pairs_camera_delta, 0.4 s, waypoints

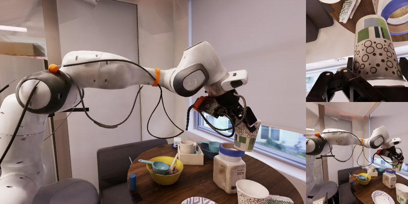R 332 89 544, 59 78 22, -15 -16 98, 74. Camera 437, -2 -100 -10

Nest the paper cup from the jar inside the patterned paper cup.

position x=-27 y=+71 z=-77 rotation rx=-0.9 ry=+4.3 rz=-5.8 grip=+1
